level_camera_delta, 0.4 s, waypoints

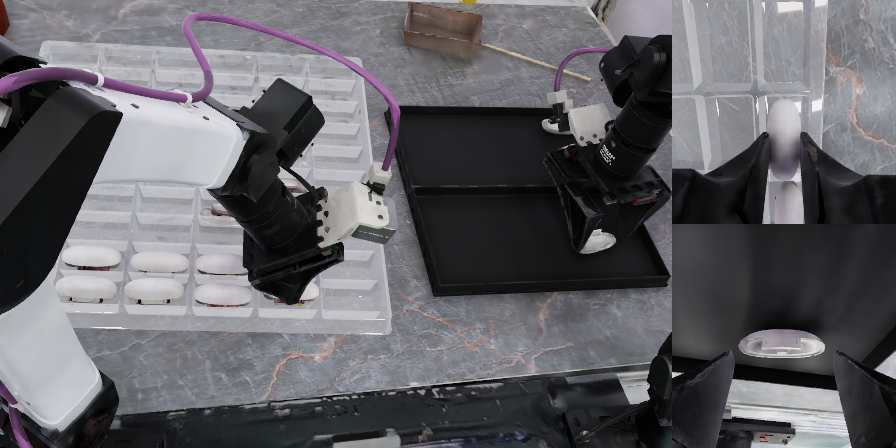R 447 676 584, -1 100 2, 93 0 37, 76. L 60 667 456, 56 82 2, 6 -2 -100, 22. Camera 713, 12 77 63, 99 -16 0

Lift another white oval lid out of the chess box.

R500514499493501500499 L499503500499499501478
